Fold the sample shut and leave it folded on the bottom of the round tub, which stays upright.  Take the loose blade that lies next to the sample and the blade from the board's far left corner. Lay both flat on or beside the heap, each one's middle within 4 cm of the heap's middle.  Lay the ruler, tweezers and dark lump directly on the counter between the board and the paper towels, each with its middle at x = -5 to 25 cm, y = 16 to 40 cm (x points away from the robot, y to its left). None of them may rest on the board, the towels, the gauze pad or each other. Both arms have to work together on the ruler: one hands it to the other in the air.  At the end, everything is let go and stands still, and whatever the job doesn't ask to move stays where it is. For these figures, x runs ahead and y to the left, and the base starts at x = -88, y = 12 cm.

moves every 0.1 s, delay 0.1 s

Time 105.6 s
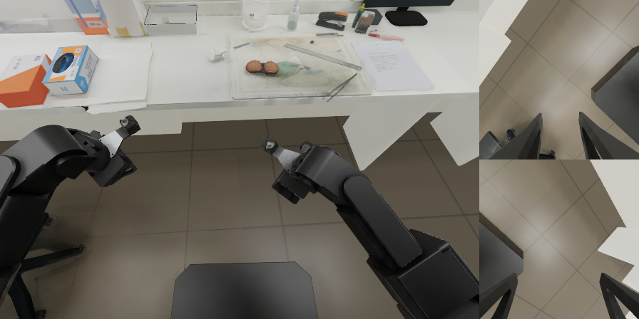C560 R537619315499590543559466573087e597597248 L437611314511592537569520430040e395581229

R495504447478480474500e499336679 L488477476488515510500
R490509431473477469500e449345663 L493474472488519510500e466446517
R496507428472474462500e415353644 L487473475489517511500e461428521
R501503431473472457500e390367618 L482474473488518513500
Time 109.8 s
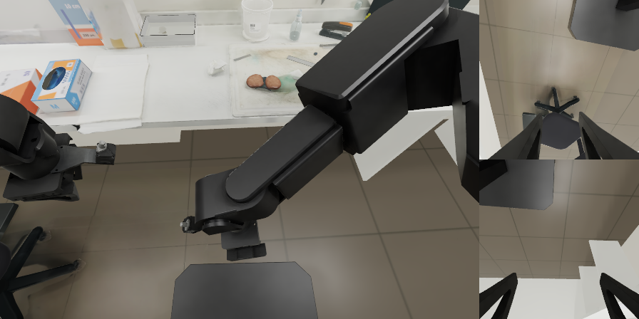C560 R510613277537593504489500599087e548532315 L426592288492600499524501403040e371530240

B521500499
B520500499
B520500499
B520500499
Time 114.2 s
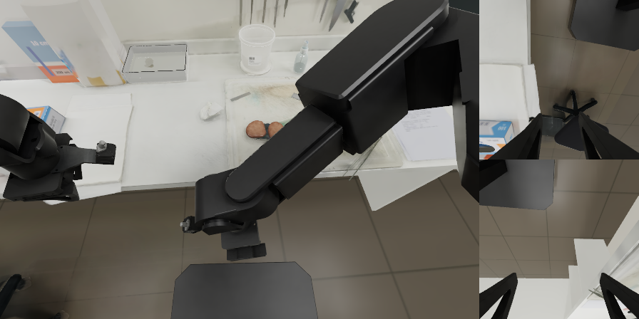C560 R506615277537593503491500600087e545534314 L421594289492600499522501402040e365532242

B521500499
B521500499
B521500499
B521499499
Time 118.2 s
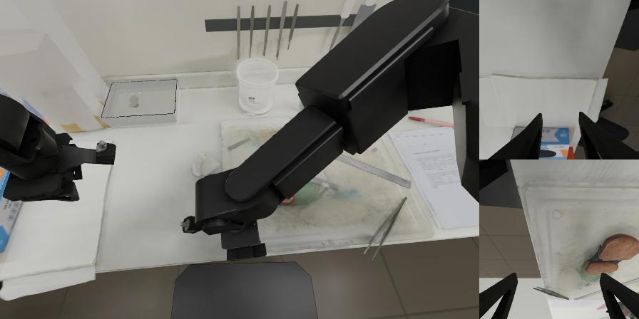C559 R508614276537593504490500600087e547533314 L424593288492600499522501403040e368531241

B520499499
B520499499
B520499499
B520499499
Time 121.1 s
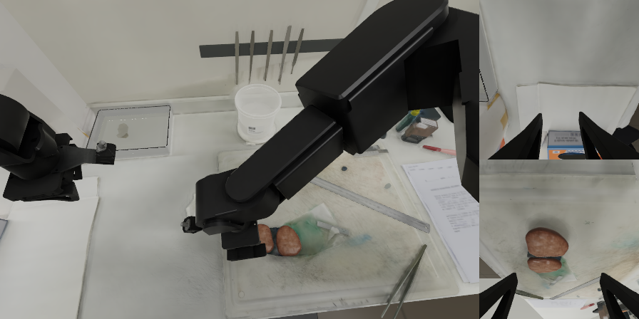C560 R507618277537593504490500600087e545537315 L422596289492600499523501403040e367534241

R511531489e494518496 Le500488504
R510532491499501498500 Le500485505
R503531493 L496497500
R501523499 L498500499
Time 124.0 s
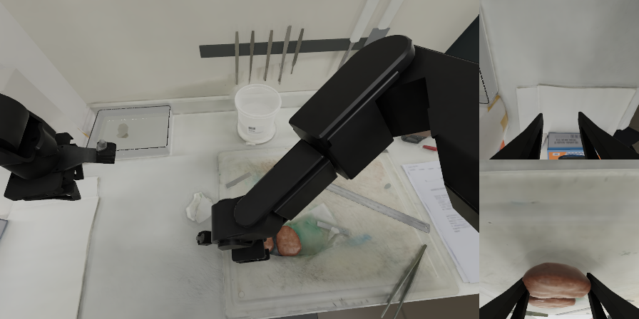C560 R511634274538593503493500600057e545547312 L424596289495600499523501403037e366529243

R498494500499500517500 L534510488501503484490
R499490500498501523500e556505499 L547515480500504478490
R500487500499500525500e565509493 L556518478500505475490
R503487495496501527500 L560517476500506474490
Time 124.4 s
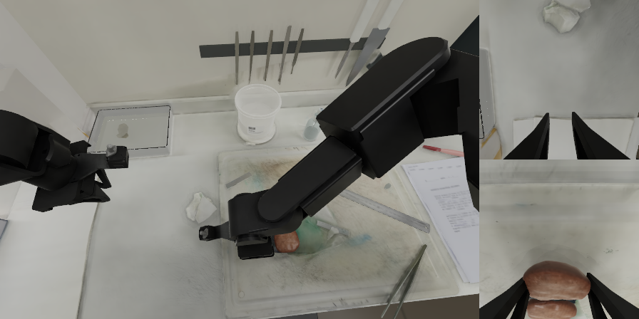C560 R509633275513599503493498600057e559548312 L438599287521598505520501402022e367531243

R504486492496500528500 L564517477501506472490
R505485493497500529500e577512471 L563517476500505472492
R506485493497500530500e581515461 L561517476499505472494
R507487494496503532500 L562517477499505472495
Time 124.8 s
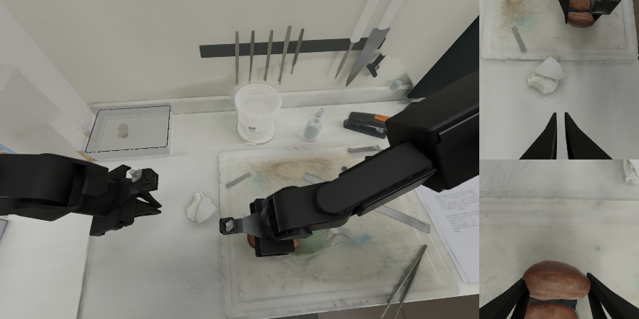C560 R509629275470595499492499600057e587551305 L463604281557581508512501401007e369542245

R506486499498501532500 L561519478499504472495
R508488500498500530500 L559524483498503477500
R511493503499501529500e542504461 L558527485496502482500
R513498506499502528500e534508463 L555525491497501489500
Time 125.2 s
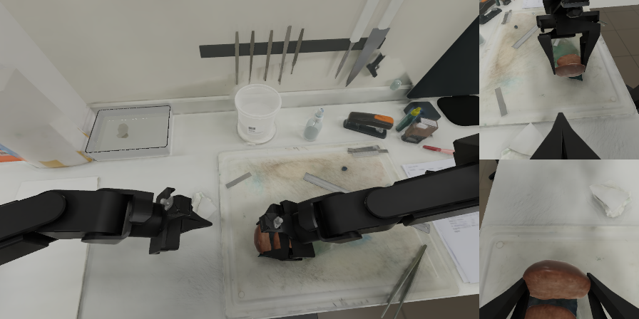C560 R510623272427568493490500599057e610552291 L488609276584555506505504400000e377561248

R514500507497504526500 L550525493496500497500
R512501508499502524500 L540521495497499500505
R510502508500502523500 L534517495497499500500
R510504506499502519500 L521515494496500500500
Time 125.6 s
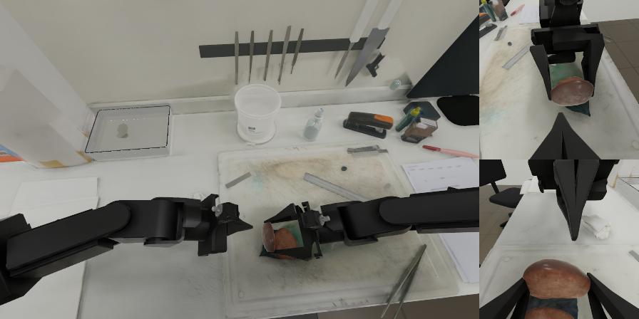C560 R513620272405532492492500600057e619556281 L506615276587549506505504400000e390577253

R509505505499501517500 L514513494496500500500
R505503505500501509500 L507511495497499501500
R501505505e500504496 L504508495
R496497502 L503507494497500500500
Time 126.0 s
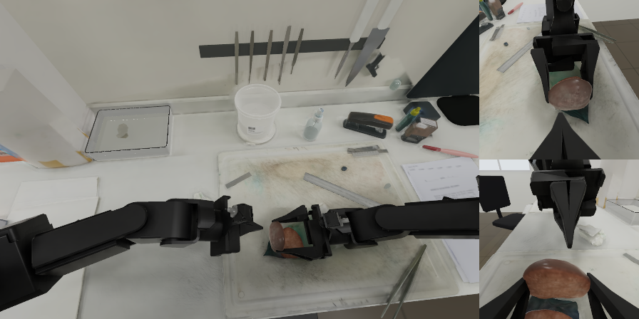C560 R517622273401513493493501600057e619559278 L510617276587549506505503400000e394581255

R497496502 L503507494497500500500
R497496501 L503507494497500500500
R497497501 L503506494497500500500
R498497501 L502504495
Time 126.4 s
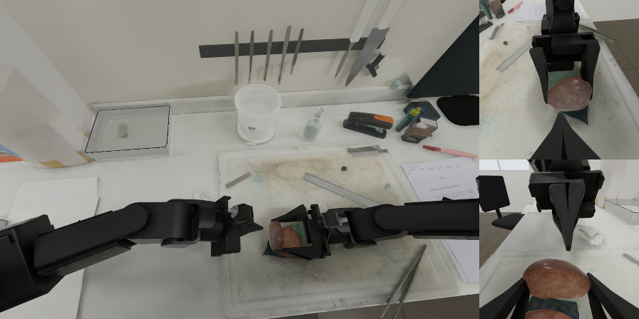C560 R517622273401513493493501600057e619560277 L511618276587549505505502400000e394582255

R498497501 L501502497
R498497501
R498498501
R498498501
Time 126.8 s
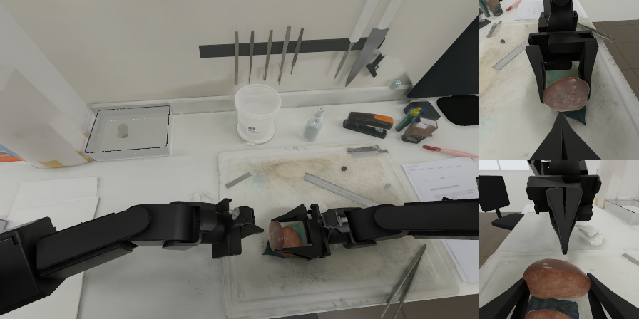C560 R516622273401513493493501600057e619560277 L511619275587549505505501400000e395583254

R499499500
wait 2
L503500500
L507500500
L508500499
L507500499500499501500
R500499500500500500531 L503501500
R500499500500500500531 L502499499
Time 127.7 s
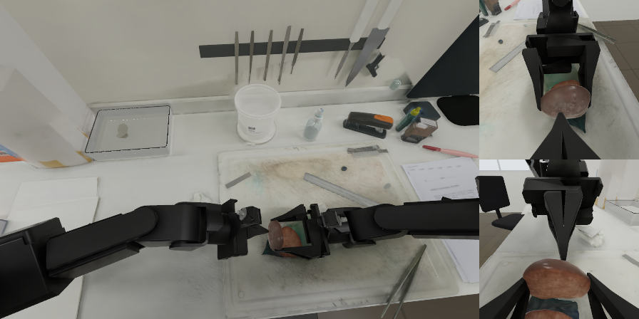C560 R516622273401513493493501600062e619560277 L514619274586550505506500400000e397584255

R500500500500500500521
hold
hold
hold
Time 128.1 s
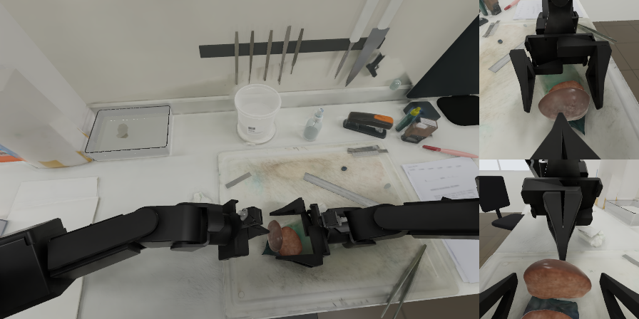C560 R516622273401513493493501600087e619560277 L514619274586550505506500400000e397585255

hold
L503498500
L505498501
R506497500 L508496500
R512494500 L508497501
R529488502 L507497501
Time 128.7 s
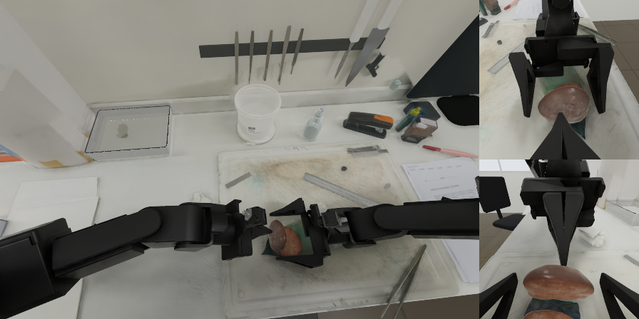C560 R516621273401512493493501600087e620559277 L516619274586550505506500400000e399586255

R546482504 L507498502
R560485502503497493500 L507498502
R564489495505493489500 L507498502
R563496490508489484495e528457472 L506500503
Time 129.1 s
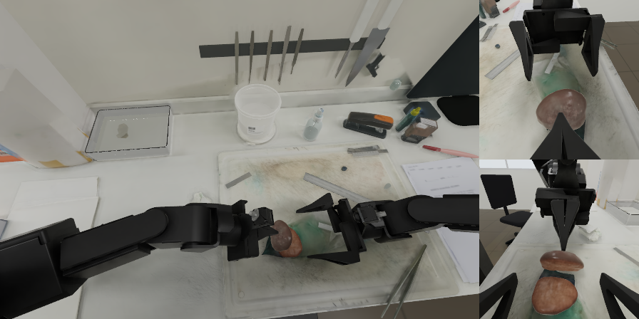C560 R531616273402515489489500599087e628550272 L518618274587550505505500400000e401587256

R561504483509485480495e523462472 L506501504
R558505483509484480490 L503502504
R556503487511483480490 L501501505
R557506484510484480490 L495501505501499500540
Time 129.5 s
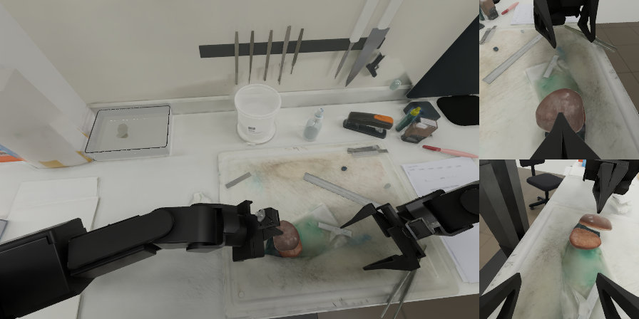C560 R559619266417546468461493592076e637534262 L521618274587549504505500400000e403589256

R556508479509484480490 L491501505501498500540
R550511480508485481490 L482502504501496501540
R543511482507486483490 L474502502500495502540
R534510484505489487490 L478507497500494501540
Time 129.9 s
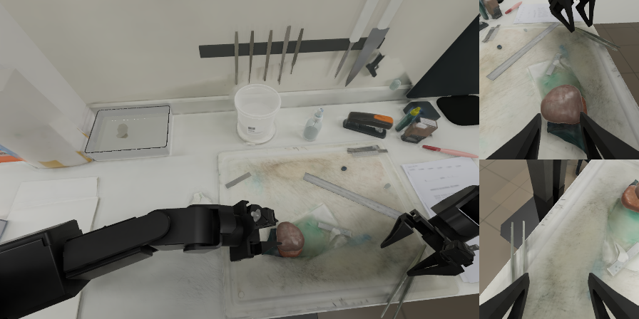C560 R581625260444572459437495577060e641526255 L518619274586550507508500400050e401588254

R527508486504492490490 L487508497501494500526
R519505490503495493490 L498516493499494500510
R512501492501497496490 L505521494500493500500
R507499495500498498494 L511521496499496500500
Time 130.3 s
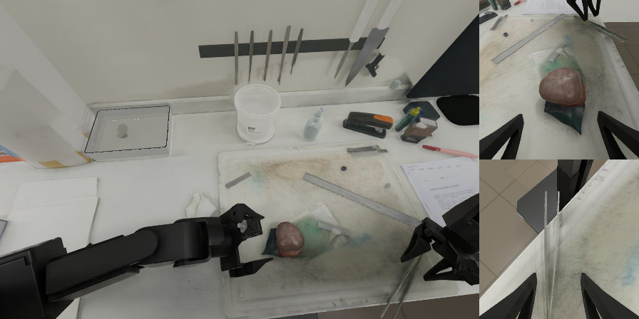C560 R591629257459581458428499570046e642525253 L514623272586550514515501401082e398588249

R503498496e502500492 L515518498
R502498497e503500491 L511511504
R501499495 L505508504
R502498494 L501504504
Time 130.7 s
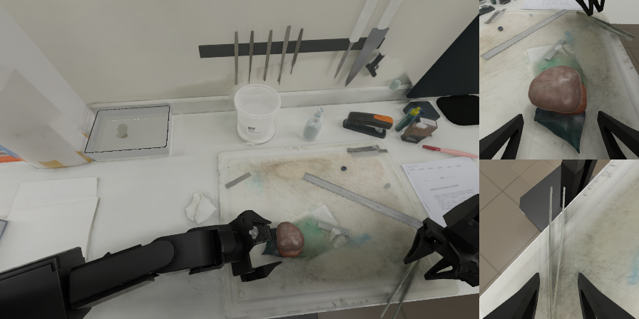C560 R592629257461582458427501568040e642525252 L519629271585549516519500402082e403593246

R502498495 L500502504
R501498498 L499501503
L499501503e501501497
R500500498 L499501504
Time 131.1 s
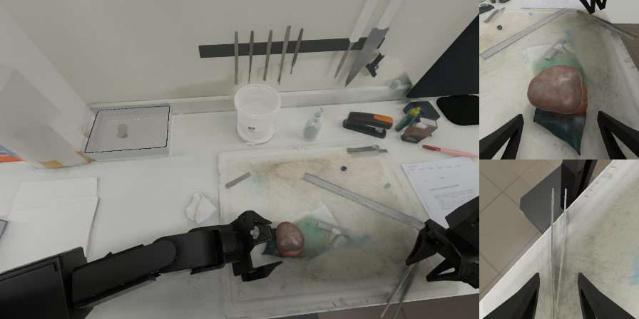C560 R592629256461582458427501568040e642525252 L519630271585550516519500402082e403593246

R501500498 L499500503
R501500498 L499500502
hold
hold
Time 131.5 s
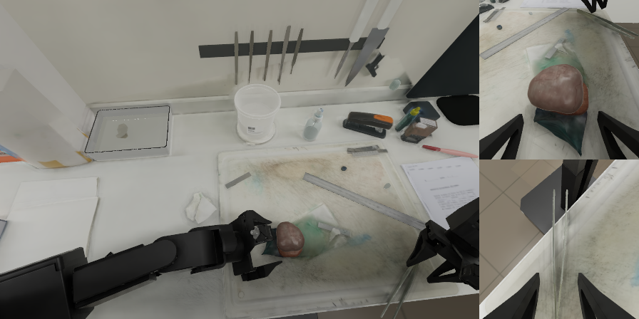C560 R593629256461582458427501569040e642525251 L519630271585550516519500402082e404593246

hold
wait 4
L503501500
L506503500
L513505500
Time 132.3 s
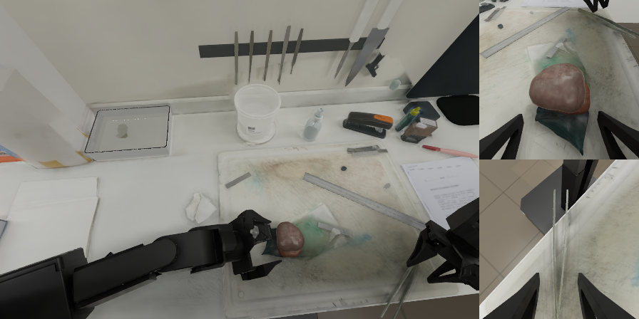C560 R593629256461582457427501568040e642525251 L519630272585550517519500402082e404593246

L516507499
L514506498
L508505497
L503504497
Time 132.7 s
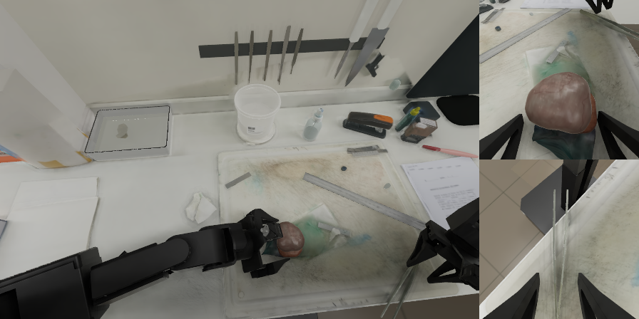C560 R593629256461582457427501568040e642525251 L524632273585549517520500402082e408596246

L502502497
L502501496500501501495
L502500496500501500495
L503499497500501500492
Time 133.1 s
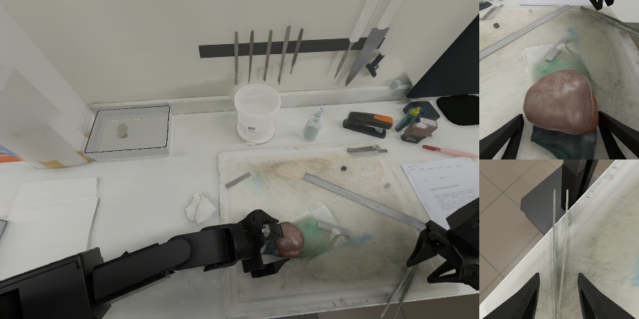C560 R593629256461582457427501568040e642525251 L524633273585550517520500402080e409597247

L502499497500501500492
L502498498500501499492
L501499500500500500492
L500499501500500500492
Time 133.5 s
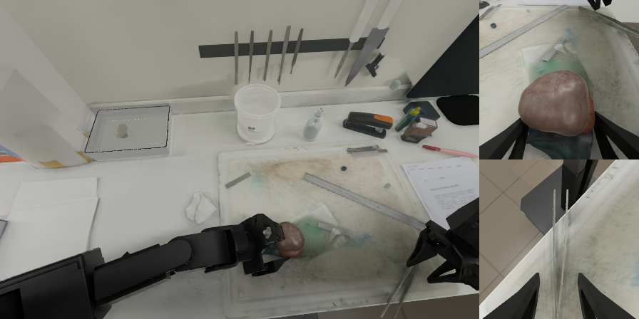C560 R593629256461582457427501568040e642525251 L525633272585550517519500402068e409597247

L501499500500500500492
L500499500500500500492
L500498501500500500492
L500499501500500500492
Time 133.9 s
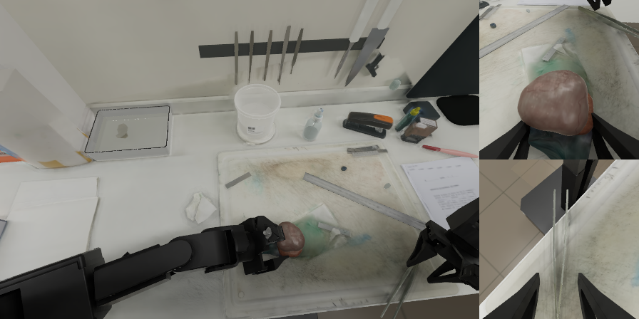C560 R593629256461582457427501568040e642525251 L525633272585550516519500402061e409597247

L500498501501500500495
L500499501501500500495
L500499501500500500506
hold
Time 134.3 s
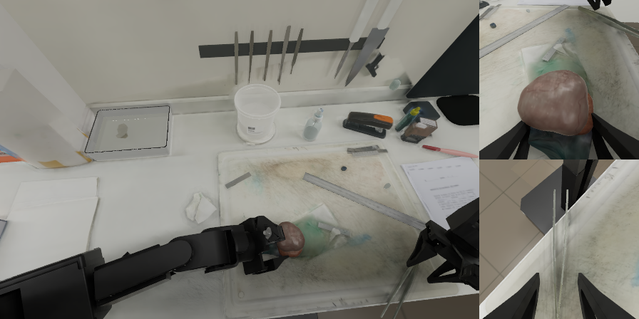C560 R593629256461582457427501568040e642525251 L525633272585550516519500402061e409597247

hold
hold
L500493500
L500486500
L499470507500500500500
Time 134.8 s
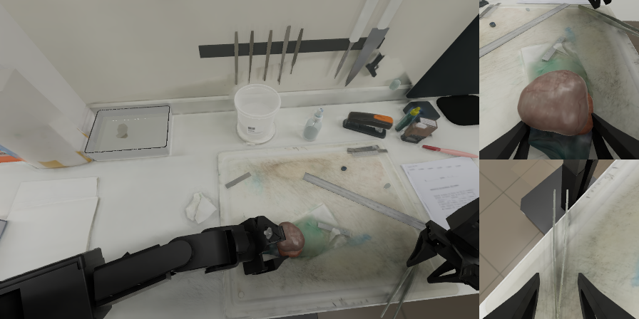C560 R593629256461582457427501568040e642525251 L525633272584552516519500402061e409596247

L498455513501500501500
L496445538503501508500
L493445556503501514500
L493445571506500516500
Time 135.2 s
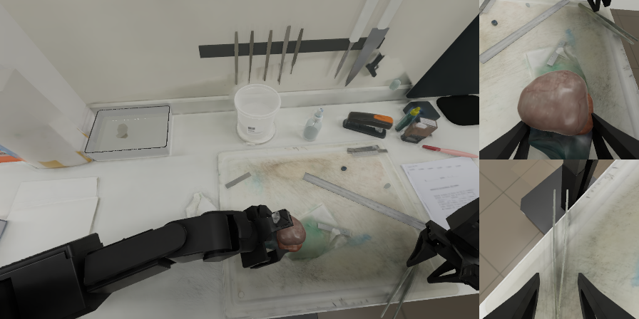C560 R593629256461582457427501568040e642525251 L522622277576564511518496402061e409593254

L497446566504501515500
L496453565504502516500
L492460570503500519500e520458560
L490469576502499520500e520449558
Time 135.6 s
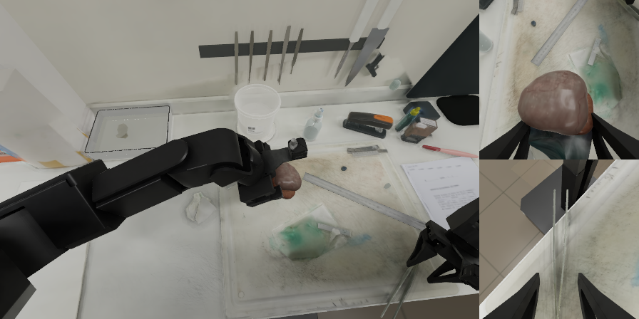C560 R593629256461582457427501568040e642525251 L519606297560580510515501401061e414584276

L491472577502499520500
L487480579501498522500
L488487576500498522500e527434544
L488494571499497520500e529436538
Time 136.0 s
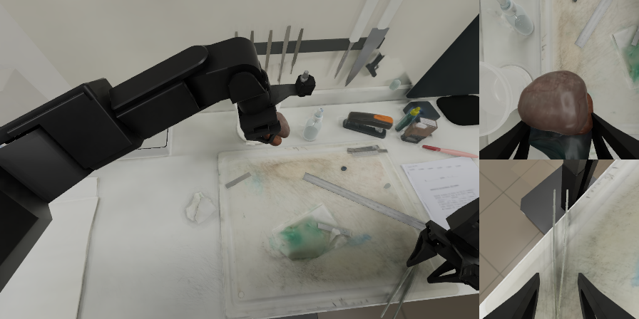C560 R593629256461582457427501568040e642525251 L513595327530595508512505401061e424561298

L484495570501498520500
L487498556500497515500
L490501544499496512500
L493499530499497508500e522465511
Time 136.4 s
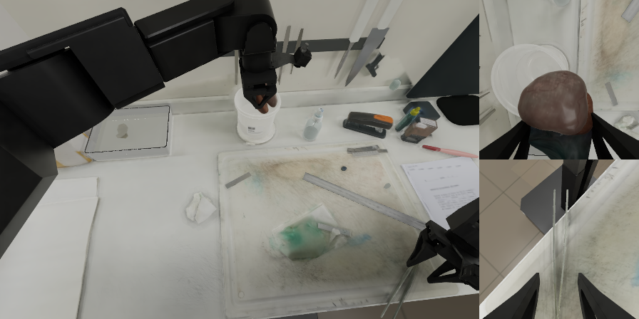C560 R593629256461582457427501568040e642525251 L509594348509599508510507401061e435544309

L495496523500497505500e517464509
L491492517503499505500
L496494509
L499498502
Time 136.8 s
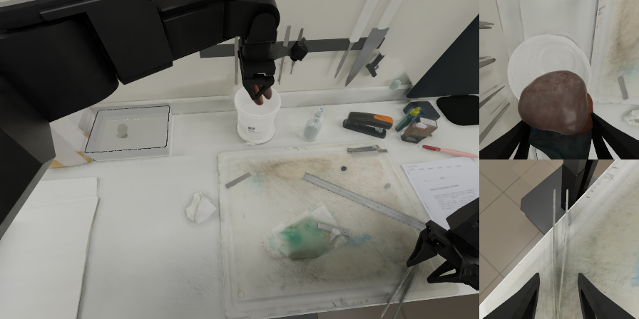C560 R593629256461582457427501568040e642525251 L507595355500600507511507401061e441534312

L500497502
L500497502
L500497502
L500497502
L500497502
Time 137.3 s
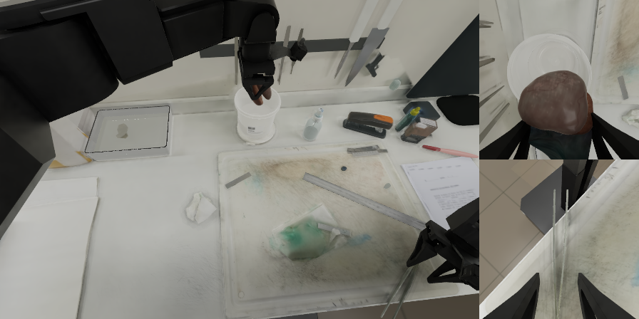C560 R593629256461582457427501568040e642525251 L507595356500600507511507401061e441534312

L500497501
L500497501
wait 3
L502504503
L503509506
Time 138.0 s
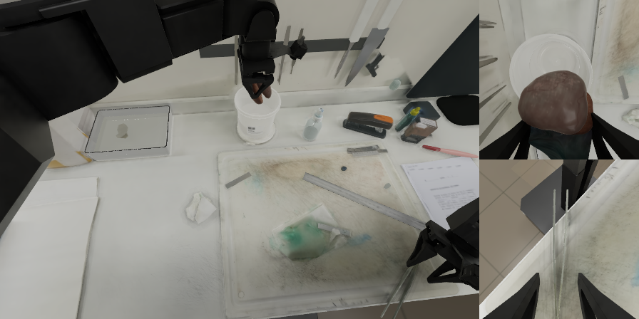C560 R593629256461582457427501568040e642525251 L507594356500600507511507401061e442533312

L504522510
L503533512e525498502
L501541507499498502500e525503501
L495540506500499505500
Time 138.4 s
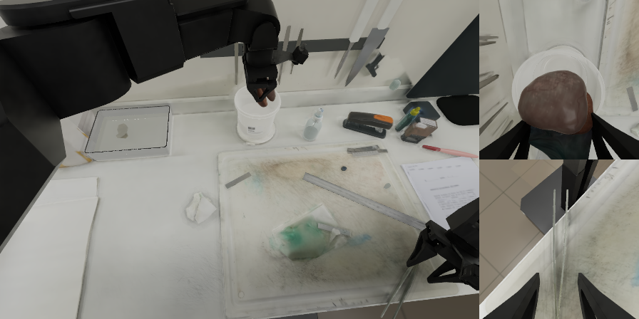C560 R593629256461582457427501568040e642525251 L510602359502600507511507401061e447534313

L498532505
L498534499
L498537494497499502500
L498535495497499502500
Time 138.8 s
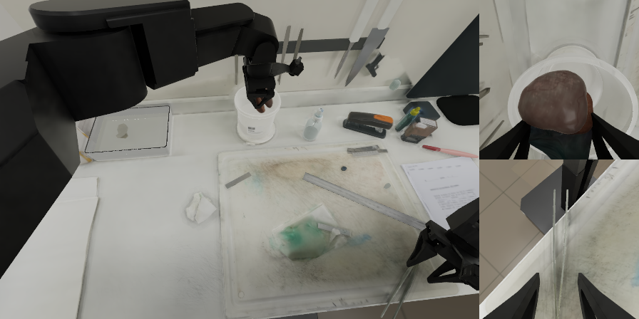C560 R593629256461582457427501568040e642525251 L510610363501600510511509401061e453535313

L499528497
L497523497
L496517496
L496514495
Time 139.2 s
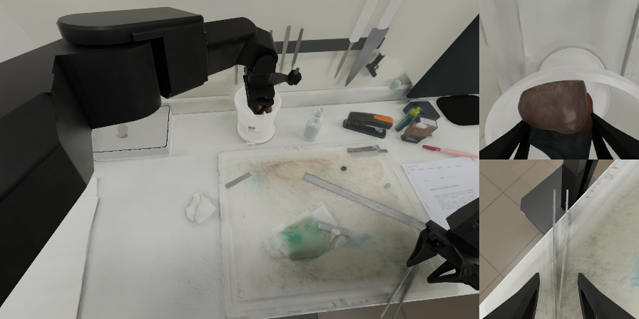C560 R593629256461582457427501568040e642525251 L511617363500600508511508401061e458538313

L497512494499500501514
L498512494499500501508
L498512493
L498512493
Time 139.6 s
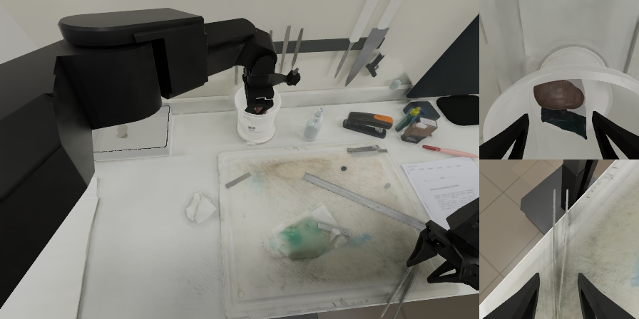C560 R593629256461582457427501568040e642525251 L510618364500600509512508401070e458539312

L498510494
L499506496
L499503498
L499503498
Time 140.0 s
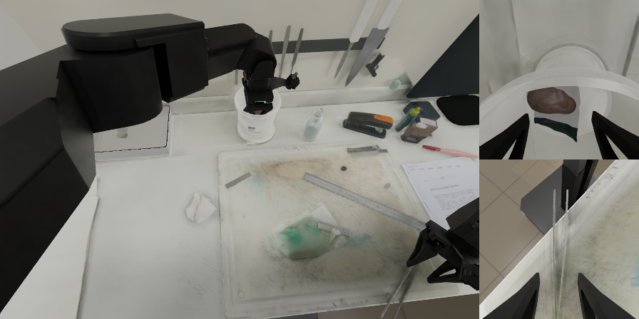C560 R593629256461582457427501568040e642525251 L510620362500600508512508401069e458540312

L499503498
L499503498
L499502498
L499502499
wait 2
R498503498501501500500 L500495499
R497507497501502500500 L500489499
R497510495499503500500 L502476499
R496512496 L502464501
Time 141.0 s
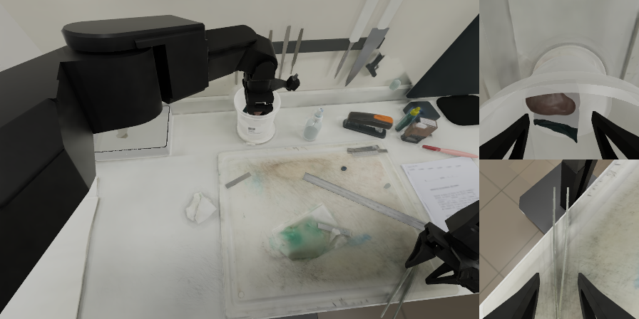C560 R592631255461582459428500569040e642526251 L510620361498600506511507401069e458540312

R499512498 L503448503502501497475
R497510500 L505433504503501497475
R498506501 L502429501504501497487
R498504500 L498435496505501497500
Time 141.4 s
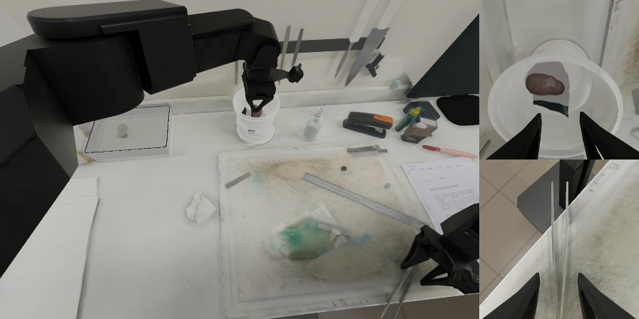C560 R592634255461583460429500570040e642527253 L509608357497600503512504401042e450536313

R498502500 L483455485503501497500
R498502500 L471468478502501498500e454469496
R498502501500500501460 L458478470501500499500e446469491
R498502500500500501460 L448480469503501503500
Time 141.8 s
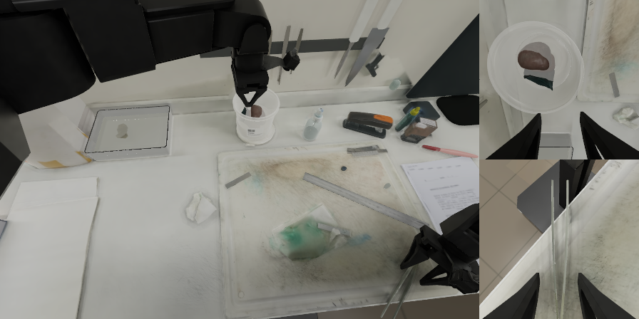C560 R592634255461583460429500570040e642528253 L503598350500600502515502401042e437530312

R499501499499500500476 L449485462
R499500499499500500495 L449489460501501500500
R499500500500500500495 L450490459501501500500e448474475
R499500499500500500495 L450492459500501500500e453471473
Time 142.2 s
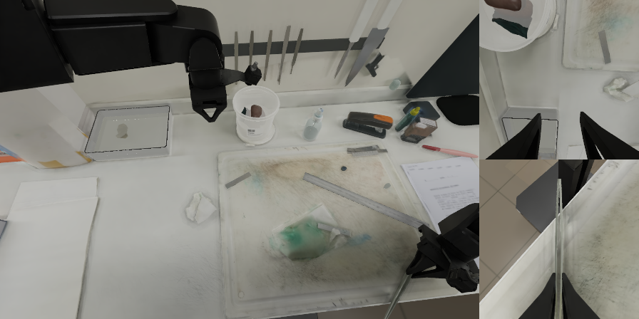C560 R592634255460582460429500571006e641528253 L482596336497600503517504402042e414525304

L447486461500501502500
L450483465502499500500
L449488464502499501500
L449489463501499500500
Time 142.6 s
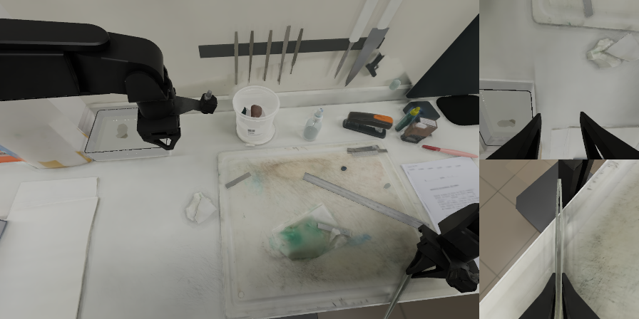C560 R592634255460582460429500571006e641528253 L458598316494600500519501402042e393520289

L450490464501499500500e459480451
L448491464501498500500e462480447
L453488469
L458489474502498500500
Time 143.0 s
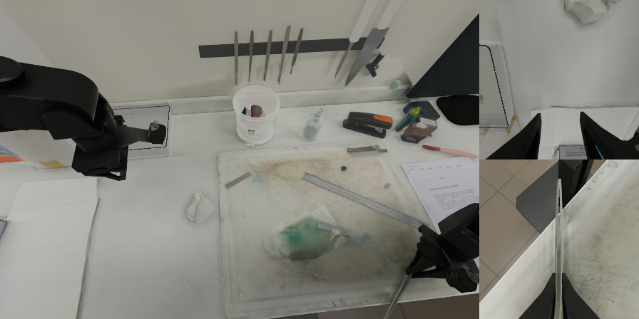C560 R592634255460582460429500571006e641528253 L437599299493600497521499402042e378516270

L469490481502498501500
L476490488503499500500
L485489495504500499500
L489489500504498500500
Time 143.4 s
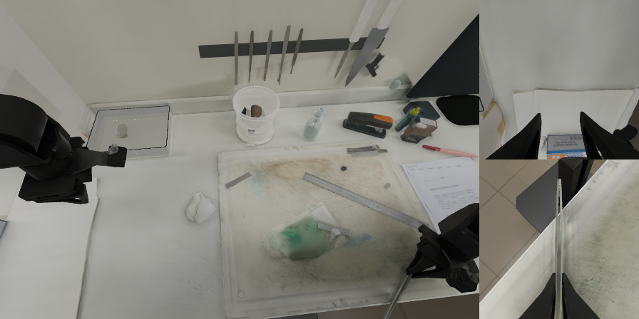C560 R592634255460582460429500571006e641528253 L424599288492600495522497403042e370514255

L497490505504500500500
L501490508504501499500
L501490509504501499500
L501490509504500500500
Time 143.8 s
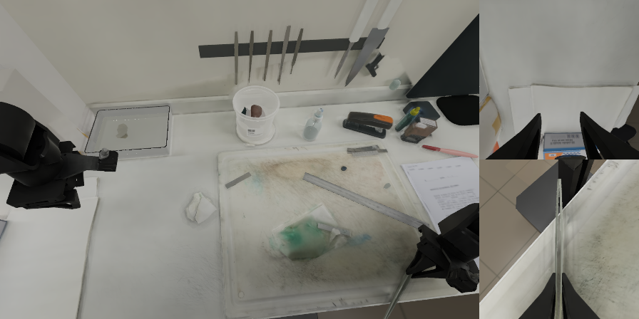C560 R592634255460582460429500571006e641528253 L422599287492600495523497403042e369514251

L500490510504500500500
L501490509504500500500
L500492507
L501495503
